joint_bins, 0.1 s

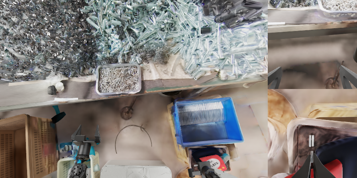R joints -16 -79 81 107 10 -26 29, 206 -417 -240, 1 -1 -100, 99 13 1, 4. L joints -32 4 4 -126 4 26 0, 442 254 8, 93 1 -36, 1 -100 -1, 89. Camera 432 4 792, 28 2 -96, 2 -100 -1

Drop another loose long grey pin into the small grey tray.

130 129 127 127 129 127 129 0 128 128 128 128 128 128 128 252
